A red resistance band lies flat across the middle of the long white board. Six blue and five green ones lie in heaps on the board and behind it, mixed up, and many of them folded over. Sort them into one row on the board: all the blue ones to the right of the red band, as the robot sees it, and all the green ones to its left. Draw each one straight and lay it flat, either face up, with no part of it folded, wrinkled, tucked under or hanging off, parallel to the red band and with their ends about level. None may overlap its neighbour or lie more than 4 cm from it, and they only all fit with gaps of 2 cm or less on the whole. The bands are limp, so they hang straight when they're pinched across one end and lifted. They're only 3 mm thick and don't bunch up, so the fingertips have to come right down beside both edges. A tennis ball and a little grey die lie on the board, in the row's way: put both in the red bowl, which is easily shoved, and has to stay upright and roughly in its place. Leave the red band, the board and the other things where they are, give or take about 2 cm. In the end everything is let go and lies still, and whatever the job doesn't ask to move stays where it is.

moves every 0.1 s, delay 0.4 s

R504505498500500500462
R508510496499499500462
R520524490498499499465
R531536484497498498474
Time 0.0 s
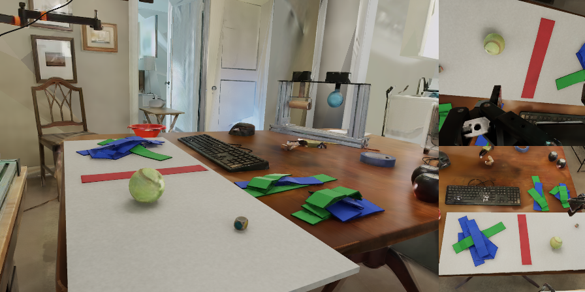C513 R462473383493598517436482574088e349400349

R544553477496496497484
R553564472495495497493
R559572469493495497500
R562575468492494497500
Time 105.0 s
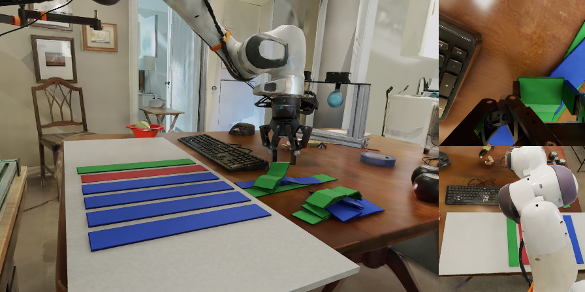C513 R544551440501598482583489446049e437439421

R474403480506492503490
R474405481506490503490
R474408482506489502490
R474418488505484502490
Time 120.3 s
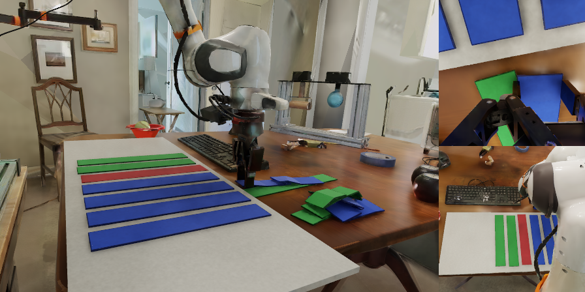C513 R518560420502600494471506596049e433416401

R522420506499498501490
R525414507499498500490
R528409507499499500490
R530407507499499500490
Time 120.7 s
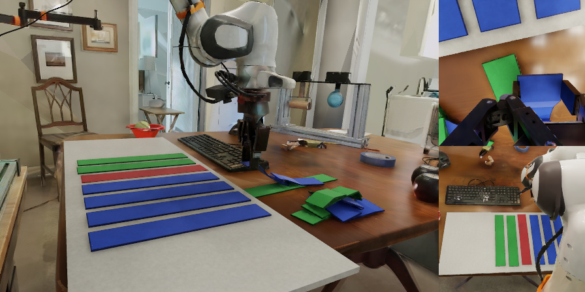C513 R521546421501600497472503596049e428410398

R531409505
R533411504498498500490
R533421497498498500490
R533429492498498500490
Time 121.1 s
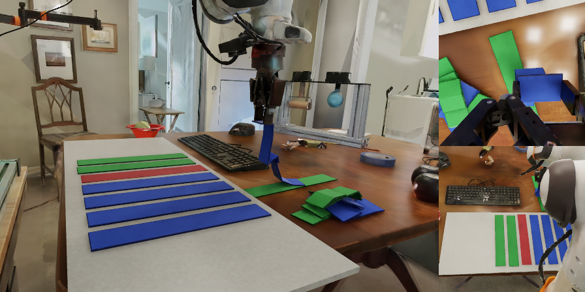C513 R527520424500600499471501596049e422404393

R532443483498497500490
R531452477498497501490
R530467469498497501490
R529477465499497501490
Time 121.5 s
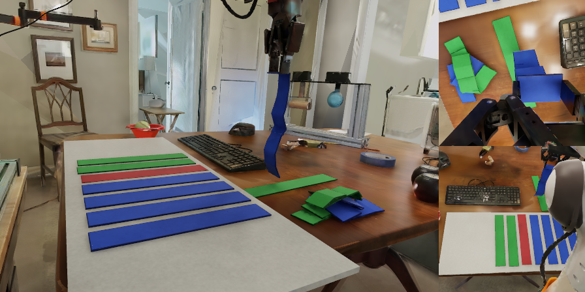C513 R534492425500600501470499595049e420402391

R527491457499496501490
R525499452499495501490
R522505447499495501490
R520508445500495501490
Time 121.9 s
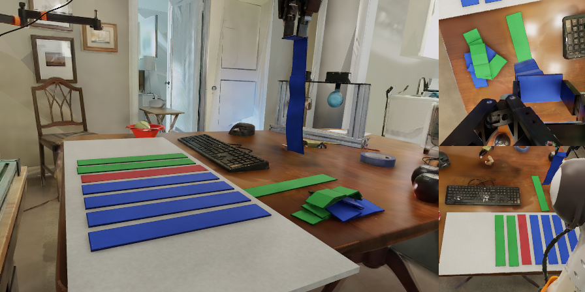C513 R539475417500600502467498594049e422403388

R519510445500495501490
R518510446500495500490
R517516450500495500490
R516521455499495500490
